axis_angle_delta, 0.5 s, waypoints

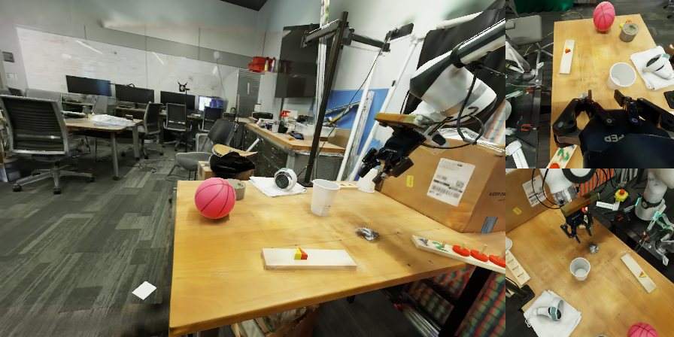R 548 9 168, 4 59 -80, 100 -8 -2, 52. Camera 91 535 330, 91 -30 -29, -28 -95 13

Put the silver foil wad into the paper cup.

position: -5.0 -1.3 -5.4; rotation: -0.74 -0.06 -0.67 6.0
